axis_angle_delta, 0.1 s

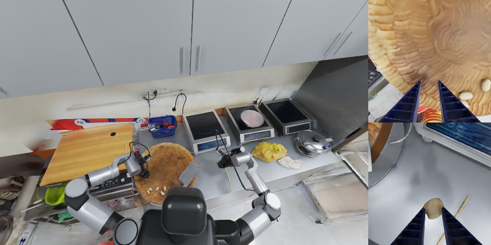R 501 -281 153, 35 36 -86, 73 -69 1, 28. L 356 273 183, 20 -6 -98, -38 -92 -2, 31. Camera -41 -24 1239, 66 3 -75, 5 -100 1

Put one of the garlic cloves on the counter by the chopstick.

right position: 0.9 -3.0 -6.0; rotation: 0.33 0.33 -0.89 1.3; gripper: 0.0
left position: -2.5 -3.4 0.0; rotation: 0.06 0.43 -0.90 5.0; gripper: 3.1
